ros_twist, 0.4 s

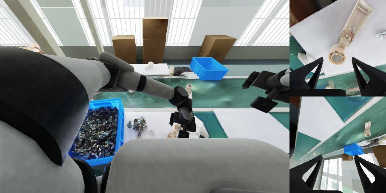R 337 -429 298, 42 -41 -81, 71 71 0, 89. L 287 -139 66, 0 0 -100, 35 94 0, 81. Base. Camera 64 61 553, 69 0 -72, 0 -100 0

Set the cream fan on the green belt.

right_twist: {linear: {x: 0.000, y: 0.000, z: 0.000}, angular: {x: 0.00, y: 0.00, z: 0.00}}
right_gripper: {position: 0.089}
left_twist: {linear: {x: -0.004, y: -0.002, z: -0.034}, angular: {x: 0.00, y: 0.01, z: -0.01}}
left_gripper: {position: 0.080}
cmd_vel: {linear: {x: 0.000, y: 0.000}, angular: {z: 0.000}}
